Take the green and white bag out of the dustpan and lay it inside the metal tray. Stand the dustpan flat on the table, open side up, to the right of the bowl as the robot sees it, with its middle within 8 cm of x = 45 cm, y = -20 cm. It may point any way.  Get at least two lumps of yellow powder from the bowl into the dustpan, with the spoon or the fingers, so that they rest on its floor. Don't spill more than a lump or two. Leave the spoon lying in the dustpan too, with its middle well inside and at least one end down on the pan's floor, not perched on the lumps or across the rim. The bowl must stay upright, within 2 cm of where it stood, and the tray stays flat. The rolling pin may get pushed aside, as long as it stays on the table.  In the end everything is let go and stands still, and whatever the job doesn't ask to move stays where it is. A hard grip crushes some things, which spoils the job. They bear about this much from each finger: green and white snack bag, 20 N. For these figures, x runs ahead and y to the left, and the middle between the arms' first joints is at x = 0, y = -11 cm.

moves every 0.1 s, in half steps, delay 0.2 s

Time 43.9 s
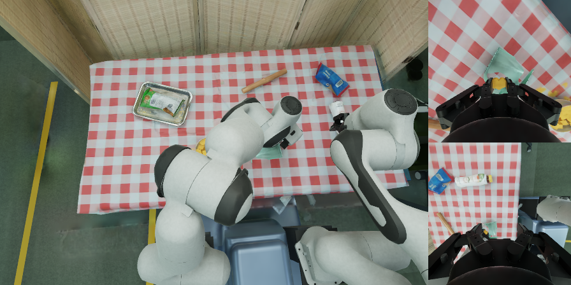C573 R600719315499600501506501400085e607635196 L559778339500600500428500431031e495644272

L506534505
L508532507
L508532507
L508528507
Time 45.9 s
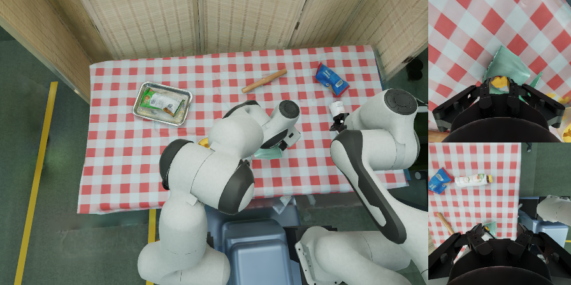C573 R600719315499600501506501400085e607635196 L560786340500600500428500431039e496649276

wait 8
L499478498
L499458498
L480418487500494500500
L462382474499486498500
L437396458499482498500
L412424442499482498500
L398458430500484500500
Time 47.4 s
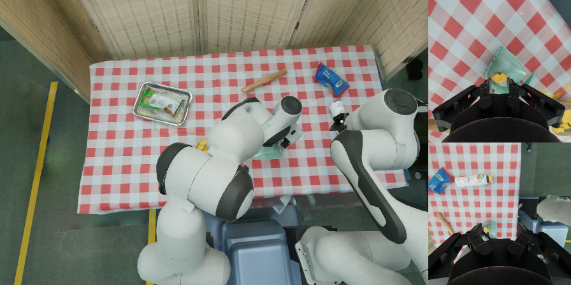C573 R600719315499600501506501400085e607635196 L559778340500600500431500427039e495645272

L415480436499488498500
L419490438500490497500
L424492440501488494500
L417494438504486495500
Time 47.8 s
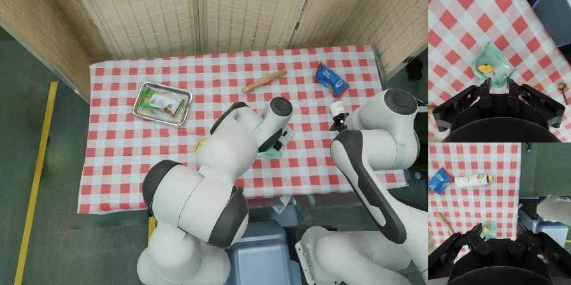C573 R600719315499600501506501400085e607635196 L547771333498600499439498421039e491637260

L430494448504490495500
L424492447505490496500
L421490447505488496500
L413492443505486496500
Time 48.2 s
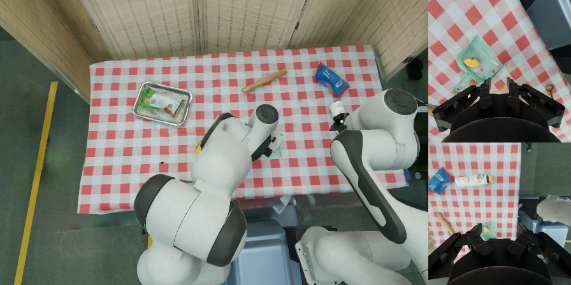C573 R600719315499600501506501400085e607635196 L537771327498600498445497417039e489633253

L426492451506490498500
L422492452506490498500
L418492450506488498500
L408494447506486498500
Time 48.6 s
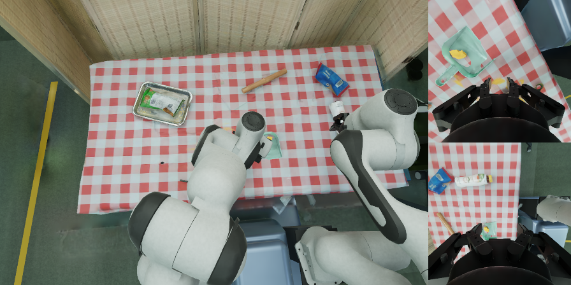C573 R600719315499600501506501400085e607635196 L527771320499600497451497413039e489630244

L420494456507488499500
L416494456507488499500
L413494453509488498500
L405494449509486498500
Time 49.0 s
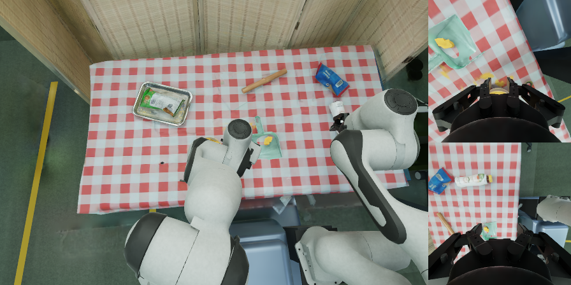C573 R600719315499600501506501400085e607635196 L517771313499600497458497409039e489628235

L419496457507488499500
L417494455507488499500
L415494455507486499500
L407496448507486499500
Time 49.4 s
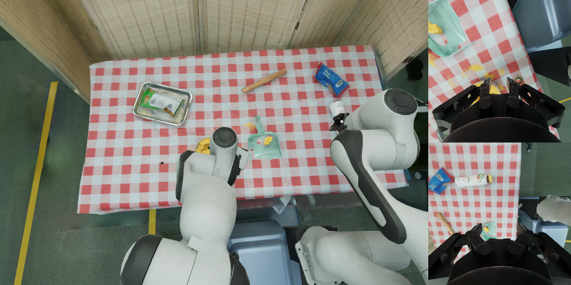C573 R600719315499600501506501400085e607635196 L507771307500600497465497406039e489628227

L419496457507488499500
L423508456507488499500
L429516461507488499500
L433522463507488499500
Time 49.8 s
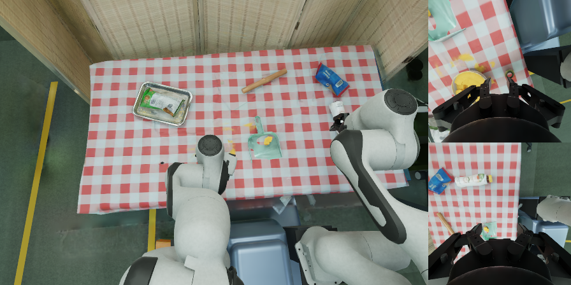C573 R600719315499600501506501400085e607635196 L496771301500600497472497404039e489627220

L439524466507488499500
L445520472506490501500
L457514480506494501500e559510485
L465514487507496502485
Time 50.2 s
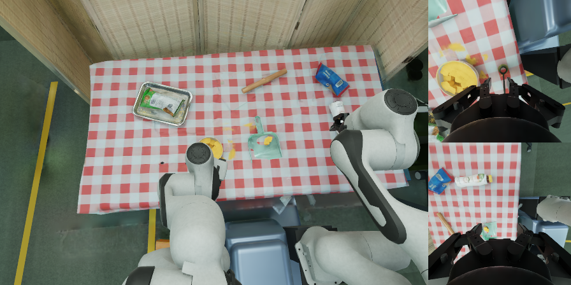C573 R600719315499600501506501400085e607635196 L489773297501600497479497402039e489628218

L470516490507498502485
L470518490507498502488
L473520491505498504500
L473524491505498504500
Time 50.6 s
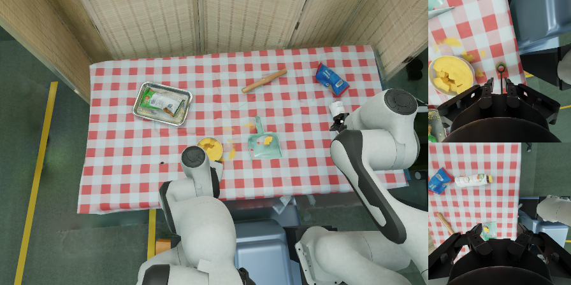C573 R600719315499600501506501400085e607635196 L487775295501600498482498402025e495628218

L475526491504498502500
L477524490
L478520492
L481516495
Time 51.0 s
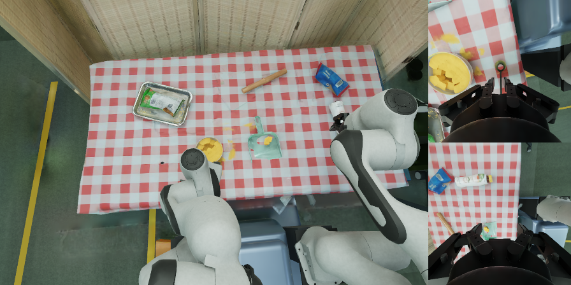C573 R600719315499600501506501400085e607635196 L486777295501600499484499401024e497629220

L484512495
L484510495
L484508495
L484508495
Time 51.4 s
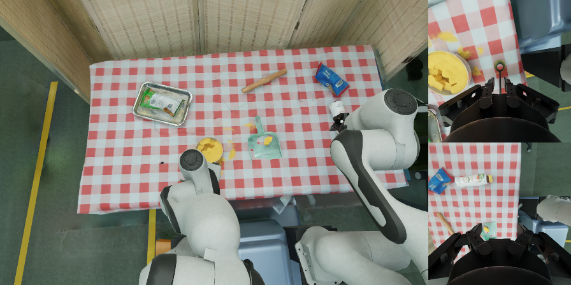C573 R600719315499600501506501400085e607635196 L485779294501600498484498401024e497629222

L485506494
L489506496
L495502496
hold
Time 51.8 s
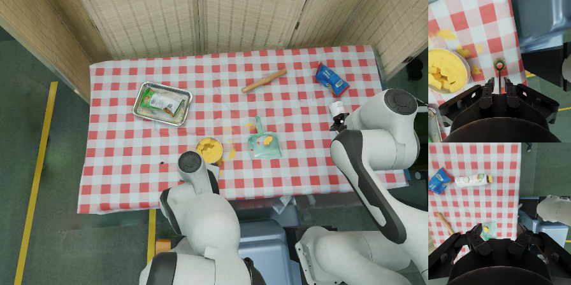C573 R600719315499600501506501400085e607635196 L483779294501600500484500401024e497629223

hold
hold
hold
L501514502501498502500
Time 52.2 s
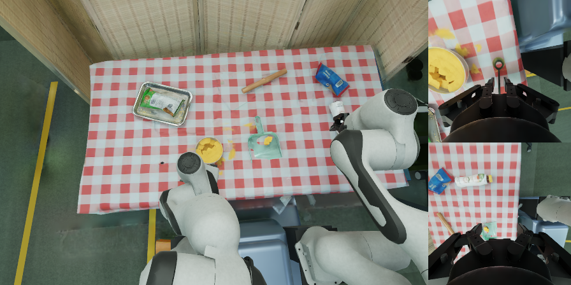C573 R600719315499600501506501400085e607635196 L483780294500600500484500401024e497629224

L500528500
L502528499
L505534496
L506534498498496497500
L504534499
